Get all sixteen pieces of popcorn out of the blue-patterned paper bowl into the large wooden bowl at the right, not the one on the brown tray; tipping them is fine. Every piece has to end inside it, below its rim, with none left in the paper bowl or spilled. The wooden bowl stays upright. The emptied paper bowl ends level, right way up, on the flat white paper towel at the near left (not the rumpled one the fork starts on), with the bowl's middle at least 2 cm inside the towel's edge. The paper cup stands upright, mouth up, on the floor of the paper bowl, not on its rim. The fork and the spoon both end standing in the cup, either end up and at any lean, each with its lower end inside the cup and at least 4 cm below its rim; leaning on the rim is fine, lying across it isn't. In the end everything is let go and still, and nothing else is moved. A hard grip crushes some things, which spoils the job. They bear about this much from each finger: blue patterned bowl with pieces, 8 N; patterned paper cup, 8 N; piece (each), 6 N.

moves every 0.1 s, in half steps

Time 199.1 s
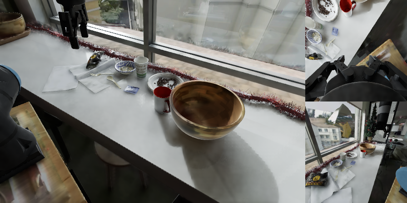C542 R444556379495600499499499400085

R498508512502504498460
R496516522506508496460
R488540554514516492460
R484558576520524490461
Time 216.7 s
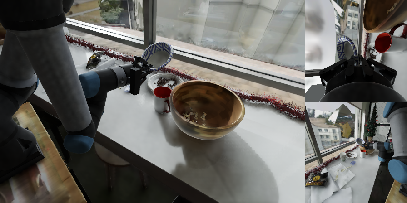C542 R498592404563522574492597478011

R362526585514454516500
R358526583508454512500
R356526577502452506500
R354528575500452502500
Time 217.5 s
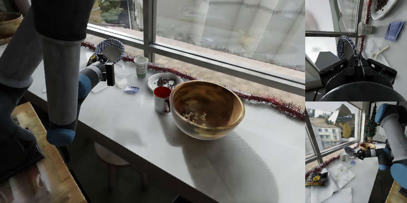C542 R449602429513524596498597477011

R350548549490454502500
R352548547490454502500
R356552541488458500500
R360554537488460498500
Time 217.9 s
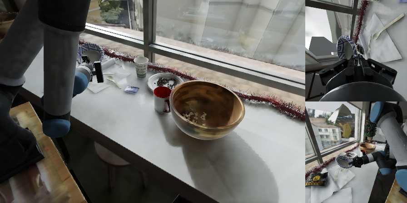C542 R419611439482531593506595470011

R366556533486464496500
R370558531486464496500
R376560527486466496500
R378560525486468496500
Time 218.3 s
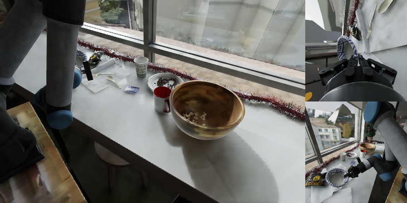C542 R396621444463539584517592465011

R396552521488474498500
R412544520488478498500
R444532512492486498500
R462522508494490498500
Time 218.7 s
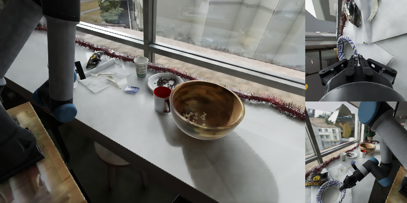C542 R381628447454545576524589462011

R486512504
R494506502
hold
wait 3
R494512500496498500500
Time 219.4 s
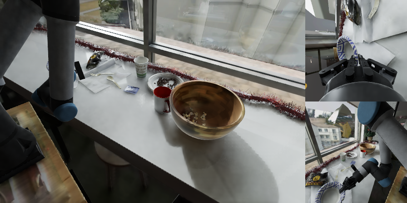C542 R380629448453546575524589461011

R486520498492496496500
R470540496482494490500
R460550494476492484500
R464548494472494482500
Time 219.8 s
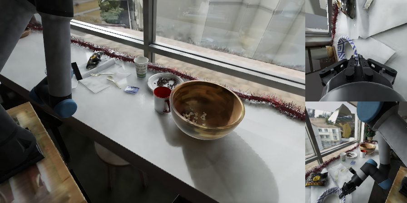C542 R374636447453557567532582452011

R476538496474494480500
R490520498480498486500
R496512500486498490500
R500502502494500496500
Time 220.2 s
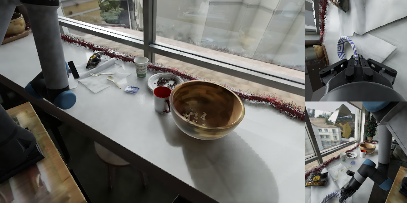C542 R372641446458569559539573443011

hold
hold
hold
hold
R500498500500500500513
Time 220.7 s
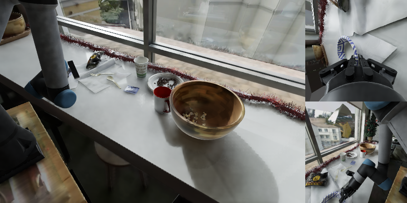C542 R372641446458569559539572443011

R500498500500500500513
R502496498500500500512
R504494494
R512482484
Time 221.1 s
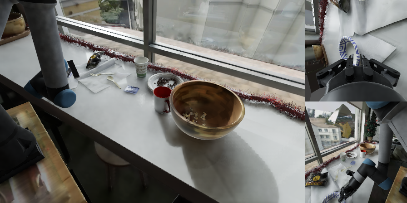C542 R373640446458569559540572443024

R516474476
R532458468500500496500
R542450464502502494500
R572438470504502482500
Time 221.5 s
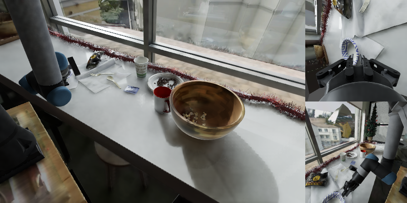C542 R379632441460570559542571444024

R592434480504502474500
R620430497506502460500
R632432503508502454500
R646444509510502448500
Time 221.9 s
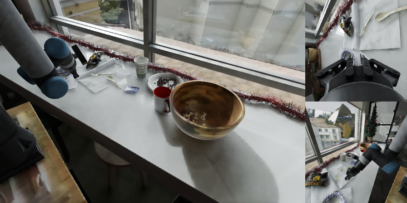C542 R400620440479575563558561446024

R650456509510502446500
R656476509510504446500
R658488509510504444500
R660498509510504444500
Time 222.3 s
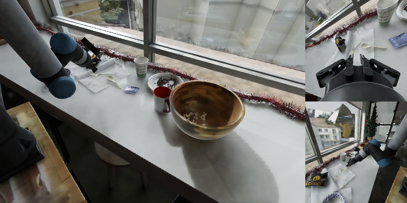C542 R428615442506573568575542449024

R660498509510502442500
R660498509510502444500
R660498509510502444500
R646500507508504448500
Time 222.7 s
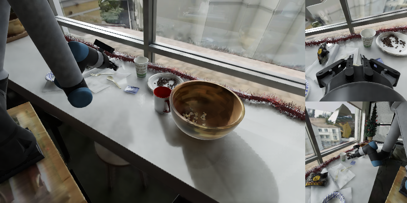C542 R453614444529563572584519450024

R632500507508504452500
R592502502504502468500
R564502502504502480500
R528504498500500492500
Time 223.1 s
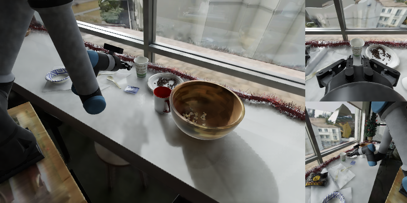C542 R472614445543551574586501449024

R514504498
R502504496
hold
hold
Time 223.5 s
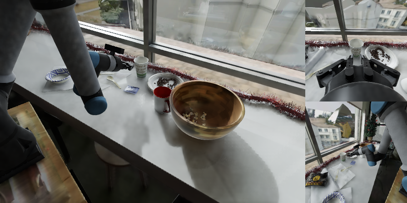C542 R473614445544551574586500449024

R504504502500502500540
R506508508500500500540
R512516522500500500540
R516522532500500500540
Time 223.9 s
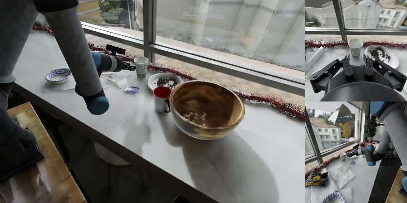C542 R475615447544550574586500449054

R524532546500500500537
R530538554500500500525
R534542560500500502513
R532540560
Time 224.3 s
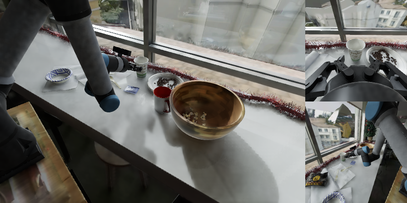C542 R480621456545550574586500449085

R528536554
R524534550
R520528540
R518526536
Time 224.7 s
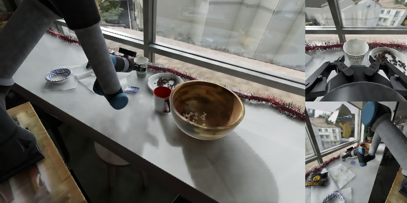C542 R485626464544550574586500448085

R514522528
R512520528
R508518522
R508516520
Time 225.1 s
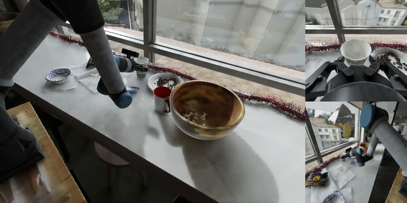C542 R488630469544550574586500448085

R504512512
R502508510
R498504506
R498504504
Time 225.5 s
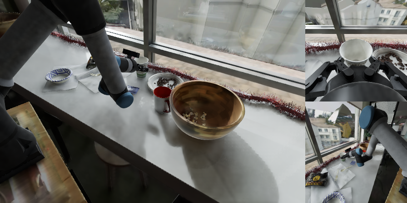C542 R488631470544550574586500448085

R498504502
R498504502
hold
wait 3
R500500500500500500494
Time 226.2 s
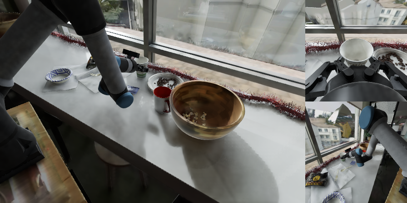C542 R488631471544551574586500449085

R500500500500500500494
R500496500500500500494
R500492500
R500482500
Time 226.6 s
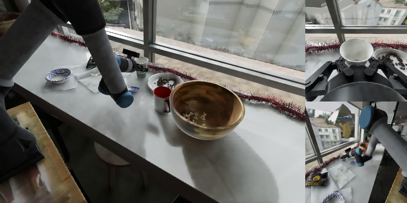C542 R488631471544551574586500449079

R500474500
R494460498
R490452498
R476438494500496498500
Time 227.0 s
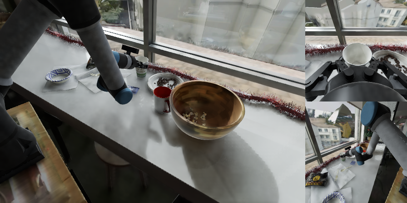C542 R487624470544551574586500449079

R466432492
R442432486500490500500
R428440484500486500500
R402458476500478500500
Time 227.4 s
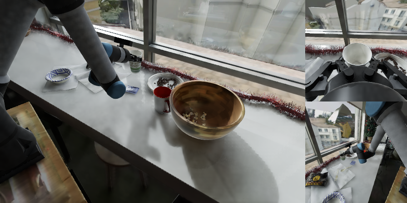C542 R477614468539551577589500455079

R388470473500474498500
R372484469502470500500
R368486469502468498500
R364490467502468500500
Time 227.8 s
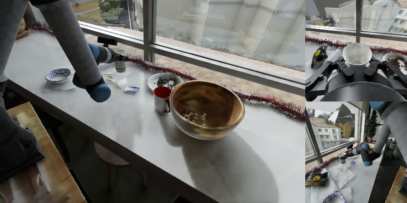C542 R454612462524551583596500472079

R366488467500468498500
R366488467500468500500
R366488467500468498500
R366490467502468498500
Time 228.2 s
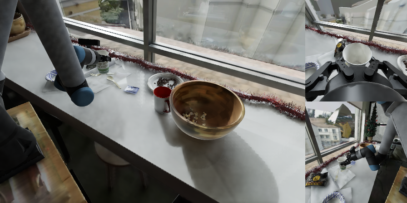C542 R430611457507551586600500491079

R366490467502468498500
R376490469502470500500
R388490473500474500500
R422492482500482500500
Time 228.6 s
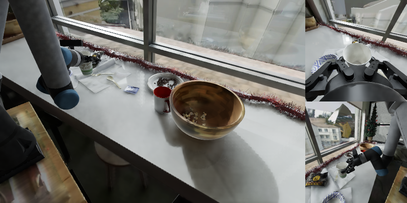C542 R409610452492551586600501509079

R446494488500488498500
R478496494502494498500
R488496496
R498496498
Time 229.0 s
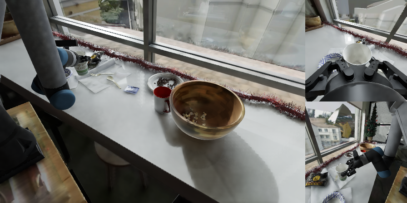C542 R404609451489551586599500513079

R498496498
R498496498
R498496498
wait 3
R488500502500498500500
R478500506
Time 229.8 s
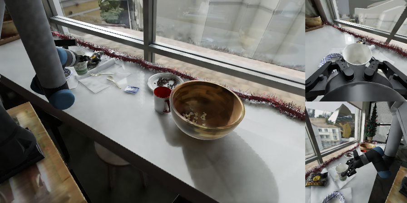C542 R404609450489550586599500513079

R444502512500492500500
R420502518500488500500
R388504523500484500500
R378504527500484500500
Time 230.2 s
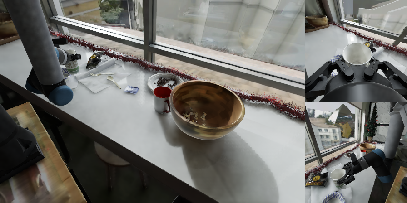C542 R388609454482550585598500521079

R376510527500484500500
R386516527500484500500
R412532520500490500500
R434544514498492500500
